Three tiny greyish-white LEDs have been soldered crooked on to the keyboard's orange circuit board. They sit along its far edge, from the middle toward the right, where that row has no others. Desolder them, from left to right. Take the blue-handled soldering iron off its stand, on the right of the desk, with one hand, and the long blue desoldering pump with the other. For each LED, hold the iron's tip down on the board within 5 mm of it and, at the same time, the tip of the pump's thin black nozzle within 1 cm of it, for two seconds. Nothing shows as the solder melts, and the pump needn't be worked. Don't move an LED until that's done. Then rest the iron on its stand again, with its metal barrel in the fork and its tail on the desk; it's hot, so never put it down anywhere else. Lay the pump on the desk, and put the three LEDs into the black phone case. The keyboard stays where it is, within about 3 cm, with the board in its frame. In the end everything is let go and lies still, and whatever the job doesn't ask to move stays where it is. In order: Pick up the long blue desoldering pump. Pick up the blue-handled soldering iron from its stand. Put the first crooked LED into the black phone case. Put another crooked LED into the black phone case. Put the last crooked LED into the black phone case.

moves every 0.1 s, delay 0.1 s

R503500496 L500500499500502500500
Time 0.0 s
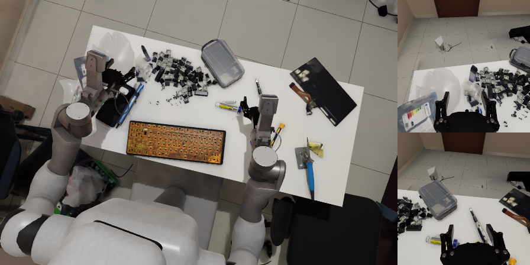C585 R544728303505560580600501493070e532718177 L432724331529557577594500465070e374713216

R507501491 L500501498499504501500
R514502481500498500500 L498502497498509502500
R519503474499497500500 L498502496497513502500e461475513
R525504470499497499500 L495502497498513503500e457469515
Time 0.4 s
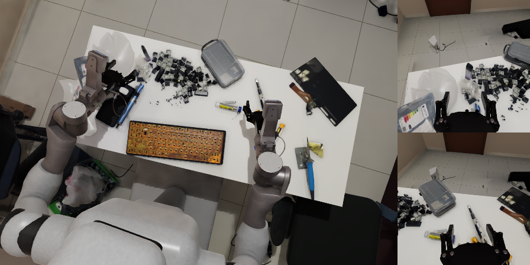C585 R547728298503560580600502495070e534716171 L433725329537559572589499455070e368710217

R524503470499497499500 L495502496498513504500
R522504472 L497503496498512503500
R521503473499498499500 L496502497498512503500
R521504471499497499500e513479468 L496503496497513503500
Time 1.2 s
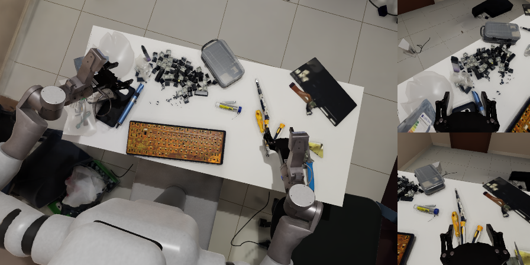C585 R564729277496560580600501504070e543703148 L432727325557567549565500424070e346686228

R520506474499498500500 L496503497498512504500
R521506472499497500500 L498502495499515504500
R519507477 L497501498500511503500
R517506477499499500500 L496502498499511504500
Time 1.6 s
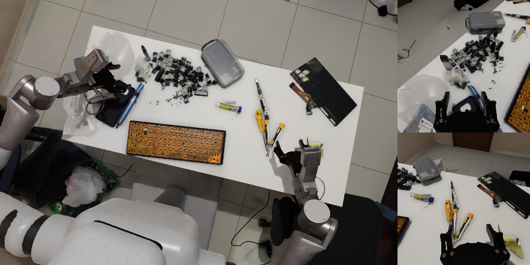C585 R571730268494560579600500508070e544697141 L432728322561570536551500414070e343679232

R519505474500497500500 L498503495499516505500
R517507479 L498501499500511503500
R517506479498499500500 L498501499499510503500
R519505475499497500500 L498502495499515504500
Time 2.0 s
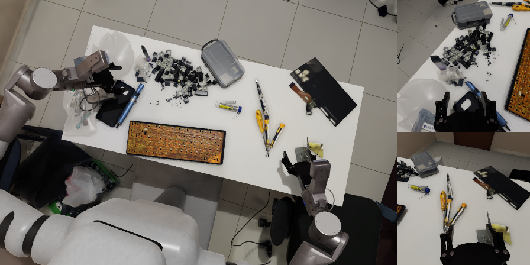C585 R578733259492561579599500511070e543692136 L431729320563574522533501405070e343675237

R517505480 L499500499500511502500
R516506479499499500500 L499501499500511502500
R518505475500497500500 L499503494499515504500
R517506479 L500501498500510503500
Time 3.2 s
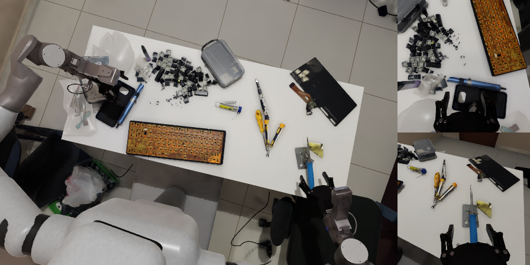C585 R592736240487562577598500517070e545686132 L430733311549585481464500407070e351671255

L497502494503519505500
L497503495504519505500
L498503494504520504500
L497503494504519504500
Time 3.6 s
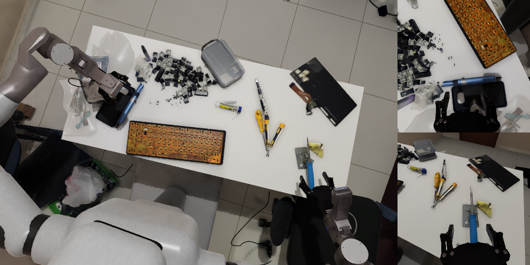C585 R592736240486562577598500517070e545686132 L429734308539588474442501418070e353662261

L498502494504519504500
L498502494504519504500e512480514
L498503494504519504500
L498503494503520504500
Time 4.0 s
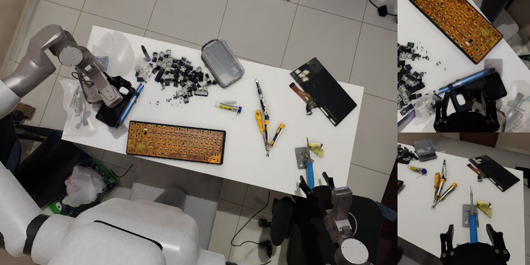C585 R592736240486562577598500517070e545685132 L428736305525592469420501440070e358654267

L499503492503520502500
L498503494504519502500
L498503492503520501500e509488507
L499503492503520501500e510486508
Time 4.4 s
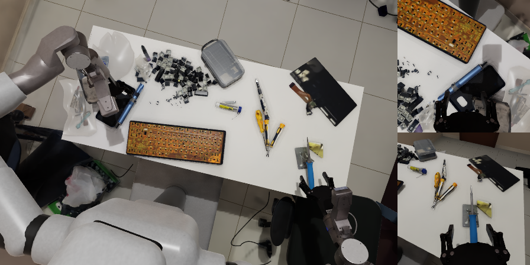C585 R592736240486562577598500517070e545685132 L427737302513594468406501466070e361651270

L497503494503519502500
L499502493503520501500
L500501496502512500500
L501501496501512500500e510486506
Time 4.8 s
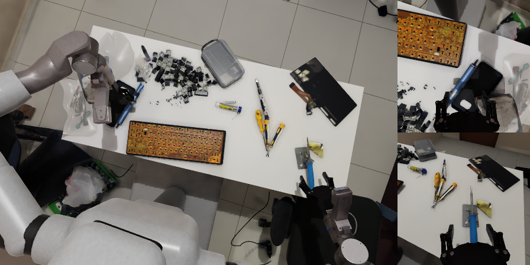C585 R592736240486562577598500517070e545685132 L426739299503595470400500492070e365647273

L500501497501517501500e514483508
L497500498501520502500
L499501499500520500500
L500501499500520500500
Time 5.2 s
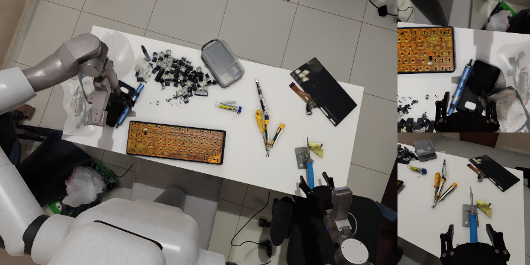C585 R592736240486562577598500517070e545685132 L426739298495595471401500517070e369643275

L501501498500520500500e515488507
L502500498500517499500e515486506
L497499500501515501500
L499500500500511501500
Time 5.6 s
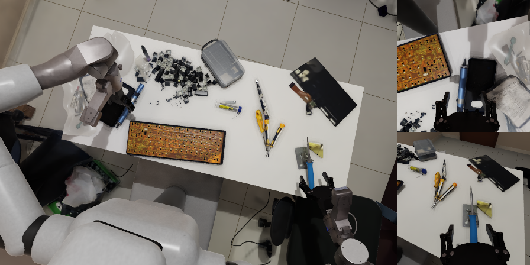C585 R592736240486562577598500517070e545685132 L426739297488596473409500542070e373640278

L502500499499507500500
L501500500500503500500e505493502
Le504492501
hold
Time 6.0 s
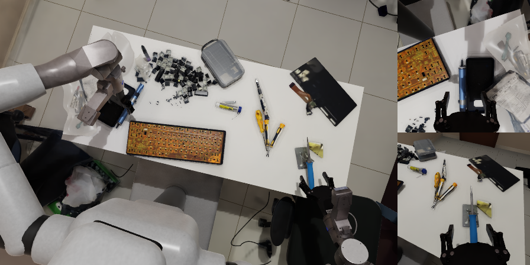C585 R592736240486562577598500517070e545685132 L426740297486595474413500549070e375640278

hold
hold
hold
hold
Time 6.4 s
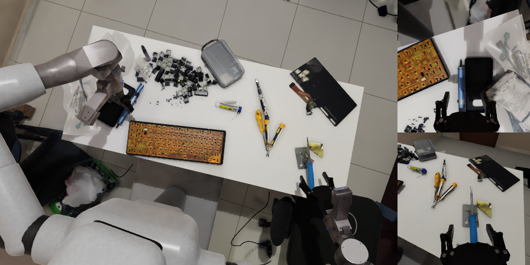C585 R592736240486562577598500517070e545685132 L426739297485595474413500550070e376639279

hold
hold
hold
R501502501500500500465 L502501500501500501460
R502504501500500500465 L503502501502500503460
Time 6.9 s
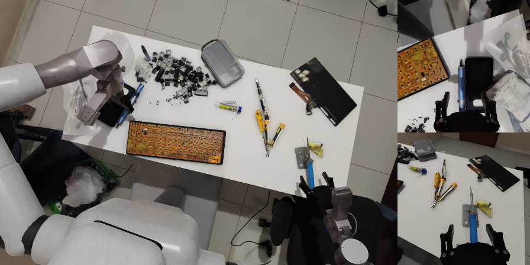C585 R592736240486562577598500517064e545686132 L426739297485596475413499550064e376639279

R502508502500500500477 L506504501503500506470
R503511502500500500494 L508505502504500508489
R505513503 L511507503506501511500e539486510
R506514503500499500500 L512508504507500513500e547486509
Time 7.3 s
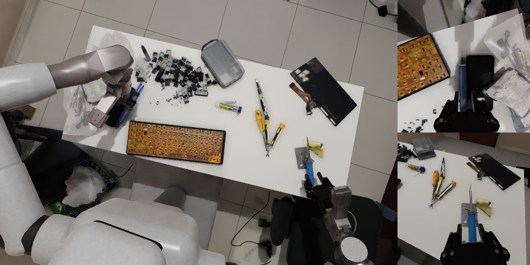C585 R593740241486562577598500518036e546686133 L429742298476595480414489549028e384637281

R504513503 L508509504506500511500
R502512503 L505512505505501509500
R501509503 L502514502503500506500
R501507503 L500514500
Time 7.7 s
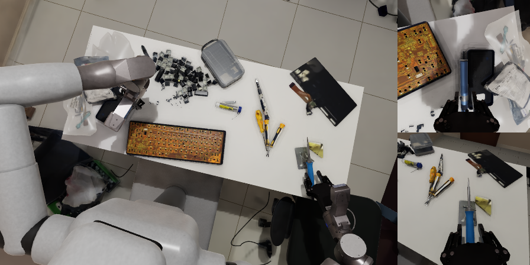C585 R595744241485562577598500519036e548688135 L432745300462592488417472548028e398635284

R500505502 L497511501
R499505502 L498509501e505503501
R500505502 L498508501e505503501
R500505502 L496507502
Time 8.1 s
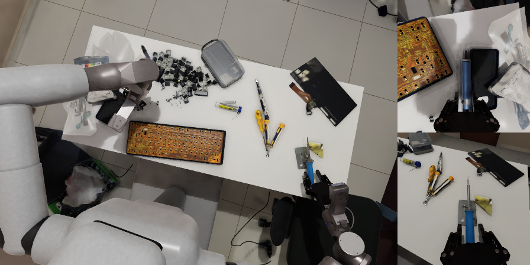C585 R595746242485562577598500519036e548688135 L432750300461591488417471547028e400637285

R500503502 L498506500
R499504502 L498506499
R500505502 L498505500
R500504502 L498504500
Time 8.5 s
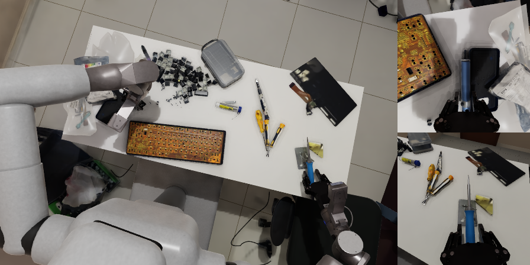C585 R595748242485562577598500519036e548689136 L431752301461591488417471548028e400638285

R500503502 L498503500
R500502501 L499502500
hold
hold
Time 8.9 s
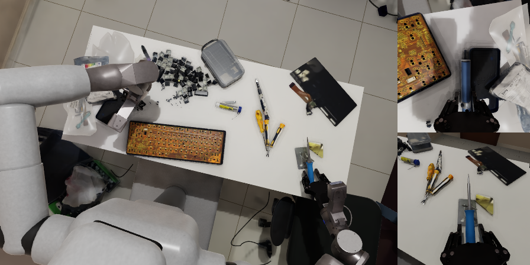C585 R595749243485562577598500519036e549689136 L431752301461591488417471547028e400639285

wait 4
L500500500500500501487
L500500500500500501487
L500500500500500500492
hold
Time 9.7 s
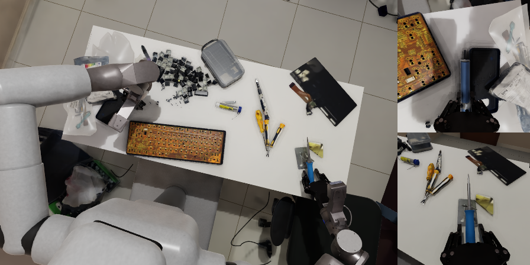C585 R595749243485562577598500519036e549689136 L431753301461591488417470547019e401639285

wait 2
L501500499500501500506
L503500498
L505500497
L507499496
L508500495
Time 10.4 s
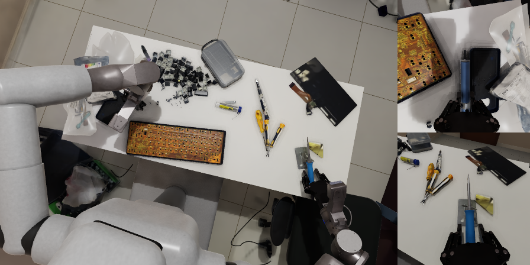C585 R595749243485562577598500519036e549689136 L431753300460591488417470548019e401639285

L507500496
L505500497500500500514
L503500498500500500507
L502501499498500498500
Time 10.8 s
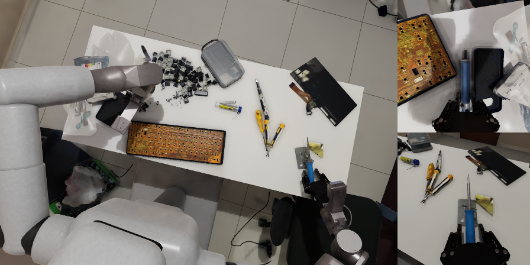C585 R595749243485562577598500519036e549689136 L433753299460591488417470548025e402639285

L501502500497500496500
L500503502495499490500
L500504501492499485500
L498503501493499488500
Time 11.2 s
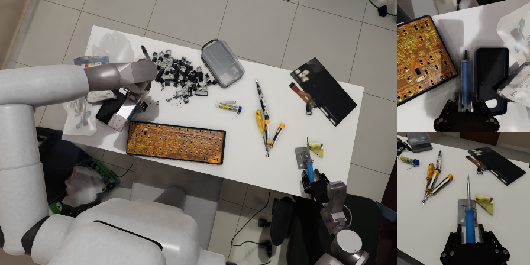C585 R595749243485562577598500519036e549689136 L434754299470594483415482550026e398641285

L499502500494499491500e476516497
L501501500497500495500e485511498
hold
hold
